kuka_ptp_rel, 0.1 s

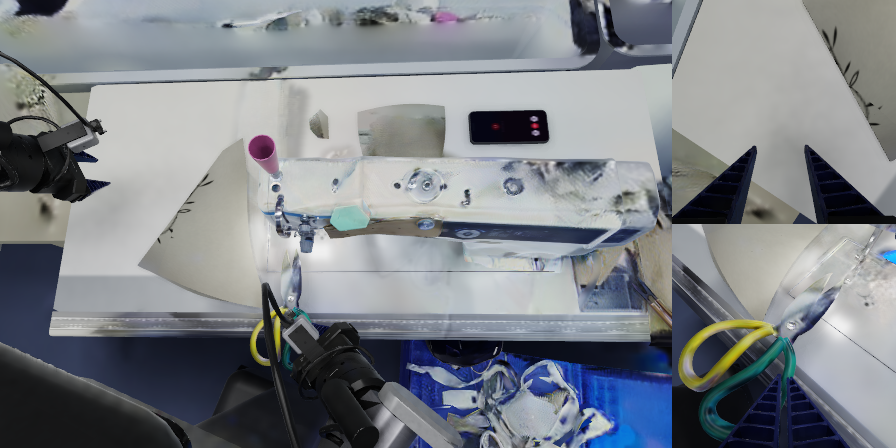R joints -11 -55 63 -132 -13 41 -76, 193 -35 52, 31 62 -72, 90 -44 0, 8. L joints -23 105 -55 -112 79 25 101, 322 432 120, 37 -10 -92, -63 -75 -17, 50. Camera 207 -139 861, 22 15 -96, 35 -93 -7

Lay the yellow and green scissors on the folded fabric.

R: PTP_REL {A1 -0.99, A2 1.87, A3 -0.12, A4 0.70, A5 -2.09, A6 1.39, A7 -2.92}
R: GRIP(0.0)
L: GRIP(50.3)
